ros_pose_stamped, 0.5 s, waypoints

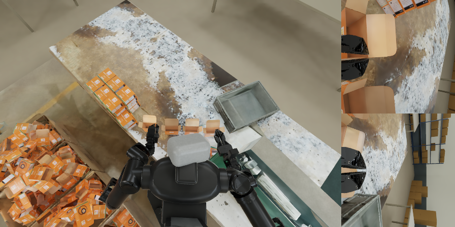R 304 -231 272, 95 25 -20, 25 -97 0, 3. L 375 193 131, 83 -4 -56, -8 -100 -5, 6. Camera -9 51 1334, 37 2 -93, 4 -100 -1
right_pose: {position: {x: 0.3038, y: -0.2308, z: 0.2721}, orientation: {x: -0.770, y: -0.099, z: -0.626, w: 0.081}}
right_gripper: {position: 0.0034}
left_pose: {position: {x: 0.3748, y: 0.1926, z: 0.1309}, orientation: {x: -0.882, y: 0.046, z: -0.468, w: 0.003}}
left_gripper: {position: 0.0062}

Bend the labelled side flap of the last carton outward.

right_pose: {position: {x: 0.3037, y: -0.2308, z: 0.2720}, orientation: {x: -0.770, y: -0.099, z: -0.626, w: 0.081}}
right_gripper: {position: 0.0028}
left_pose: {position: {x: 0.3617, y: 0.1783, z: 0.1269}, orientation: {x: -0.782, y: 0.173, z: -0.578, w: 0.156}}
left_gripper: {position: 0.0051}
